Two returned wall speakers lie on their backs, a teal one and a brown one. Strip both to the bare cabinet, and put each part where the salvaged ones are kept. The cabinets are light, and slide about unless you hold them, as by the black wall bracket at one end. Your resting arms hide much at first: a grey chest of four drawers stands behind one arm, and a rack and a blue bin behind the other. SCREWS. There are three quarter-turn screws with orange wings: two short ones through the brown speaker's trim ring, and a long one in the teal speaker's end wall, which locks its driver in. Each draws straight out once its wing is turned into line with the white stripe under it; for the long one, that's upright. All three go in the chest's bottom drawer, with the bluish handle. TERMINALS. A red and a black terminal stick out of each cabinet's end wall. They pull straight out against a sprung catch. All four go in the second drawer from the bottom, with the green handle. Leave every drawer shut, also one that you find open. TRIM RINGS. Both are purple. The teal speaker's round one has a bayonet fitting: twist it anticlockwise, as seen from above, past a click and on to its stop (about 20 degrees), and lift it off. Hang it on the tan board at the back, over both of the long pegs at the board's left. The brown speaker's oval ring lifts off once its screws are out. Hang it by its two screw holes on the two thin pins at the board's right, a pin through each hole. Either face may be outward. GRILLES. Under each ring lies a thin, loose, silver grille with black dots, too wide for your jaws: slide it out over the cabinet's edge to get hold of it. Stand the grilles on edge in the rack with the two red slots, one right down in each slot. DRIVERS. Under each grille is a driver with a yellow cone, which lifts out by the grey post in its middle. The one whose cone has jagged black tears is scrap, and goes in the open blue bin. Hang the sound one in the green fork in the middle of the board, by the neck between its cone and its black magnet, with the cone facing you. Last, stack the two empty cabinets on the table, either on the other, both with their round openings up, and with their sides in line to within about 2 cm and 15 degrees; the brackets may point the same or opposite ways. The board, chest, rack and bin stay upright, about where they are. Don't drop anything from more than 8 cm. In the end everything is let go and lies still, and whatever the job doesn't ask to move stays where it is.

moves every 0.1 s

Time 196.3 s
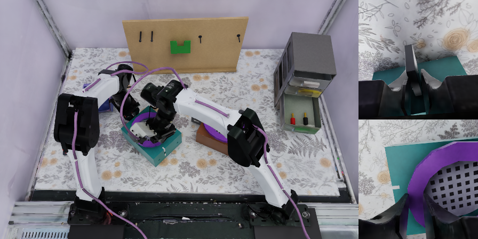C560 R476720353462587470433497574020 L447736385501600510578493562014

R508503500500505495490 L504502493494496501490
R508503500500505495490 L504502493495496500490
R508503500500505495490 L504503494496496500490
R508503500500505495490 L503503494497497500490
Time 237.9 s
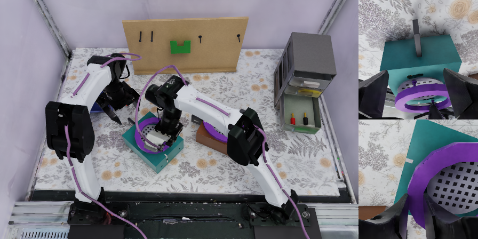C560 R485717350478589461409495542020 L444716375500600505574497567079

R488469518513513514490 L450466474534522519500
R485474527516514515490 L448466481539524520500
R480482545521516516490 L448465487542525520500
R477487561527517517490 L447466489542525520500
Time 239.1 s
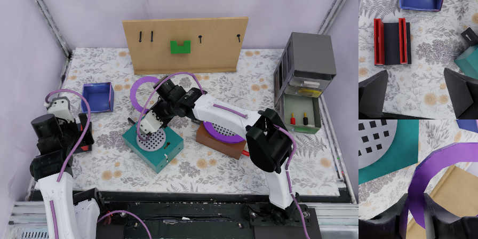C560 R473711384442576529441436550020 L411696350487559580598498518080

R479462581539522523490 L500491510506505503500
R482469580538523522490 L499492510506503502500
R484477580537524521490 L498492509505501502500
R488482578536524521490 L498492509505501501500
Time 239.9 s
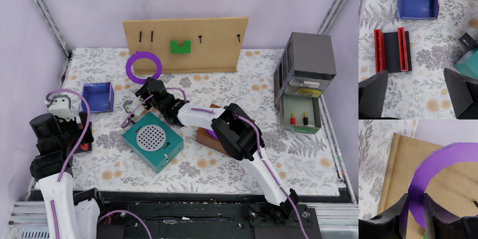C560 R461714418443534575473406521020 L411694353489554583599499514080

R498454548530517519490
R502459537524514516490
R507465525518512512490
R508468518514510510490
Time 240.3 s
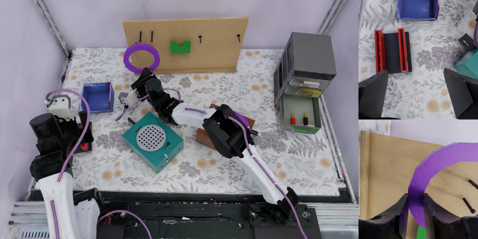C560 R459710426446518582482402509020 L411694353489554584599499514080

R510472514512509509490
R509474513511508509490
R509477512511507508490
R509477512510507508490
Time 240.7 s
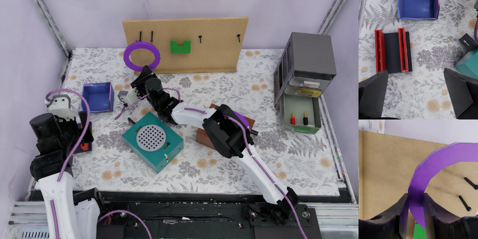C560 R459708427447515583483402507020 L411694353488554583599500514080

R509479511509507507490
R507482507507505507490
R504484504506503506490
R501488501504501504490
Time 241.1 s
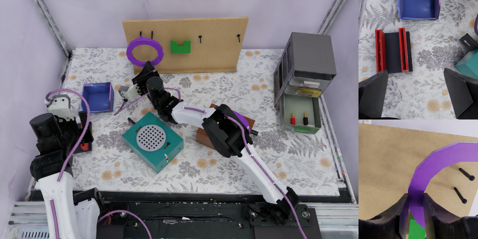C560 R461705430451508587488401502020 L410694353488554583599500514080

R498493499503500503490
R497497499
R497501499
R497503498
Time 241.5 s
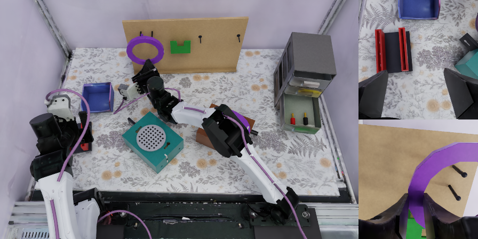C560 R461703430452504587491400499020 L410694353488554583599500514080

R498503498
R498502498
R498503498
R498502498
R499502499
R499502499
R500502500
R500502499
R501503510499500498490
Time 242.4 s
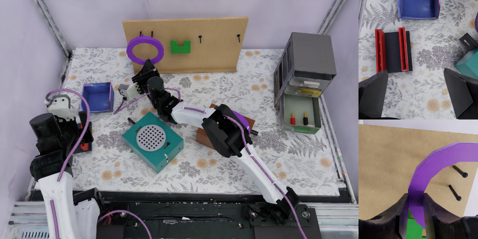C560 R461703430452504587491400499020 L410694353488554583599500514080

R502504520
R501503530
R503503536499500497490
R506504535499501498490
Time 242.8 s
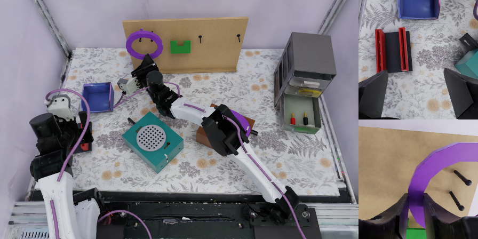C560 R461702438452503588491400498020 L410694353488554583599500514080

R505503530
R502510518
R498516508
R497522502
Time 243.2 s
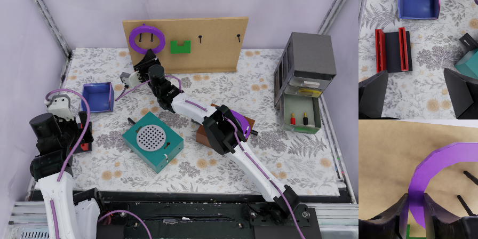C560 R462703444453504588490400499020 L410694353488554583599500514080

R497523501
R498517501
R499508501
R499500500502499501535
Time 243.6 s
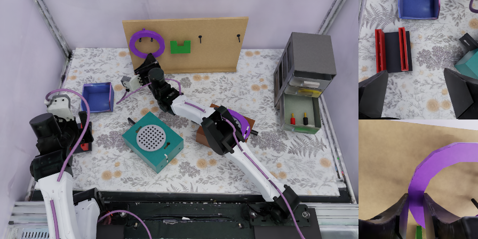C560 R462709444453506588488401501021 L410694353488554583599500514080

R499499500502499501535
R499499500502499501533
R499503500
R499505500
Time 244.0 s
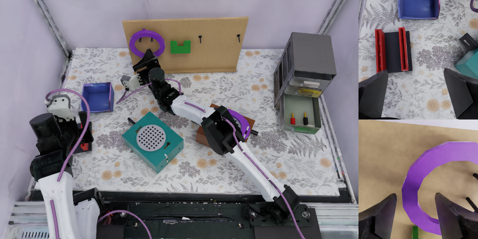C560 R461706444453503588490400498054 L410694353488554583599500514080

R500507500
R500507500
R500508501
R501508501
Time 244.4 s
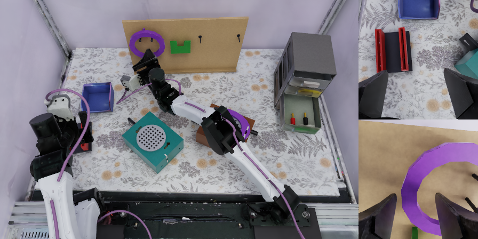C560 R461707444452503588490400498054 L410694353488554583599500514080

R501507501
R501504501
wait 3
R501498494
R502496487501501501500
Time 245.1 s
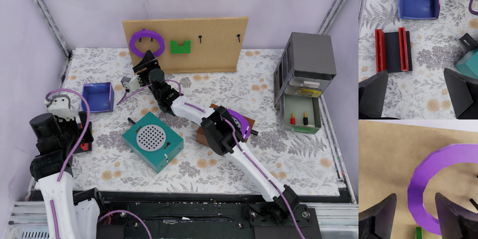C560 R461710443452505588489401499054 L410694353488554583599500514080

R502496478 L508501503500505500461
R501482472502501503500 L515502506501510501461
R503480467499501503500 L531504512501520502470
R504484463497501503500 L544507517500529502500
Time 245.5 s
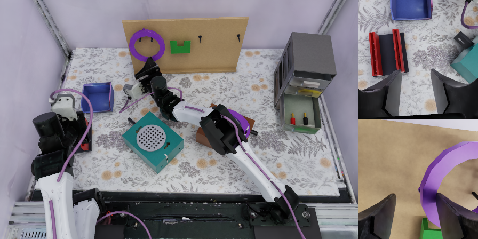C560 R463712437451504587488401498056 L415694354495554584600500505041

R516488468492500503480 L556510522500537503500
R527494475486500502480 L562513524500542504500
R548499481478499502485 L566514524501544504500
R565511484470499501500 L567512523502545504500
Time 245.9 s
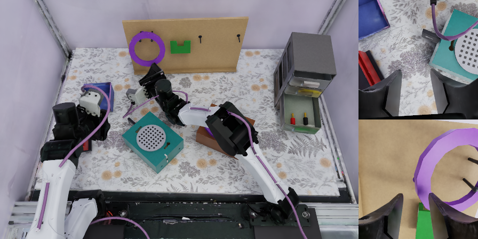C560 R470711428449514585487401509036 L433699361526558577594501467041

R580511486466499502500 L567510522503545503500
R584493487467500505500 L567507522503546503500
R577480481469499508500 L567503523505546502500
R570480473470497509500 L567502521505547501500
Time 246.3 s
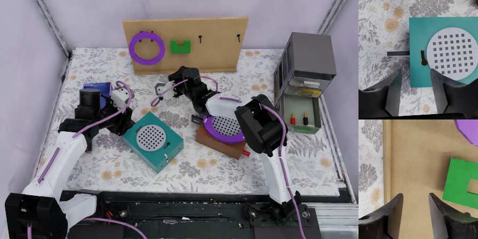C560 R498712427452539578488409539036 L453705368553563556572501431041

R562490462468497510500 L567503518505547501500
R559501454466497510500 L567506515503547501500
R554507445465499511500 L566508512502547500500
R550507437465500513500 L564511507499548500500
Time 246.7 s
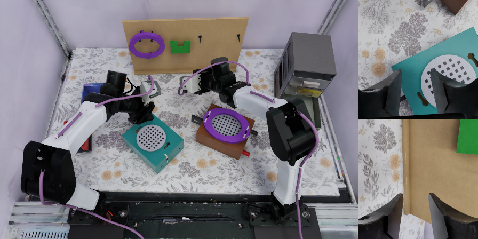C560 R519710419448555566496422562036 L473708377570565530537504407041

R543505428465502515500 L561512503497547500500
R538502422466503517500 L559513499495547501500
R533503414466504519500 L554513494494545501500
R530505409466505520500 L549512490492542501500
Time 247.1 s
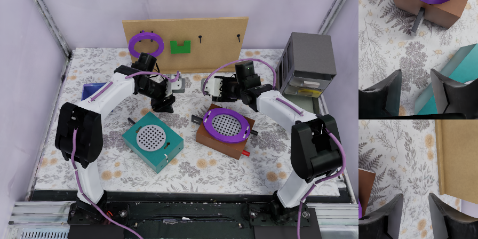C560 R534710401443564552509443581036 L492711386574567500495505400041

R528507406465506520500 L541511488492538501500
R527506405465506520500 L537509487491534501500
R525506408465506520500 L531513485492528500500
R525507409466505520500 L527518483492522499500
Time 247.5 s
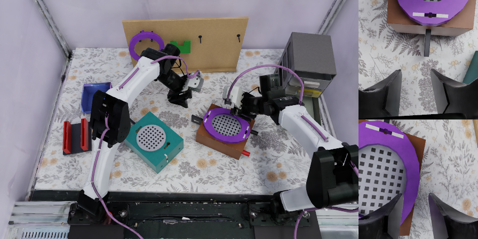C560 R545710379437566540524468592036 L506715391569569480466507406041

R519507419470504518500 L516521477491515500500
R515508427473503516500 L510520477491509499500
R507506443479502513500 L504511479492506499500
R503504455484501510500 L502504482493504498500
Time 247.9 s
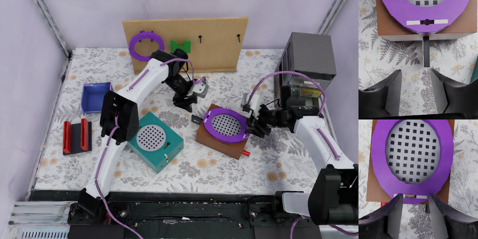C560 R554711364432566532534490593036 L509720390566570473458505409041

R498503467489499507500 L501503483492503498500
R495501475492497506500 L500503483492503498500
R493501480494497505500 L500503483492502498500
R493501483495497504500 L500503483492502498500
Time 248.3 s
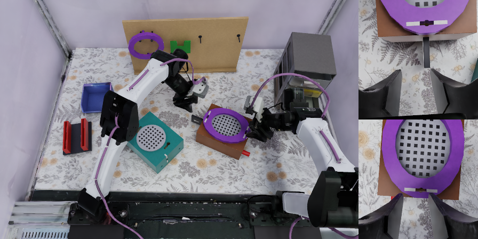C560 R554711360431566529535495594036 L510720389567569472457505410041

R493501485495498504500 L500503485492502499500
R494501485495498504500 L500501489495502499500
R494501487496498503500 L501499493497501499500
R496500490497498502500 L501500498
